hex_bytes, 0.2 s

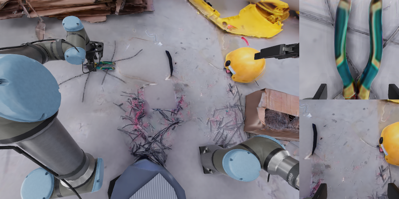R 439 350 290, -3 90 44, 100 0 6, 87. L -309 735 483, 0 100 0, 5 0 -100, 88. Camera 758, 6 94 32, 100 -6 0

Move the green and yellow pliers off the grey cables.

800800800800800800016801803813800800800000
